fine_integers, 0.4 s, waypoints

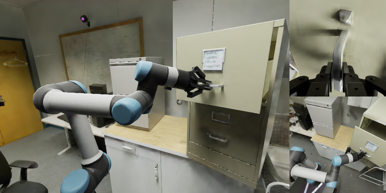R 369 -459 537, 67 -69 -27, 30 -8 95, 11. Camera -253 -547 645, 82 52 -24, 53 -85 -5
36853,-45883,53654,16658,8423,4287,1113

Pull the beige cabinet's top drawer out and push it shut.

46610,-48169,53650,16618,8453,4342,10
